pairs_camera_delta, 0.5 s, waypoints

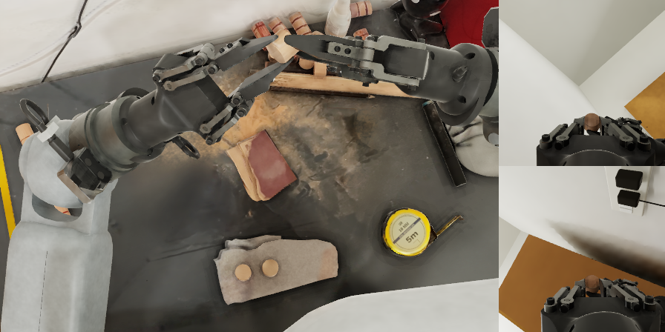R 35 -106 601, -92 -13 -38, -36 -14 92, 23. L 22 -96 598, 74 -32 -59, 60 73 34, 23. Camera 1076, 0 -23 -97

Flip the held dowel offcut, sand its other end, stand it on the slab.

R: position x=+3 y=+2 z=+2 rotation rx=+0.1 ry=+0.0 rz=-0.1 grip=+21 | L: position x=+1 y=+0 z=+1 rotation rx=+0.1 ry=+0.1 rz=+0.0 grip=-14
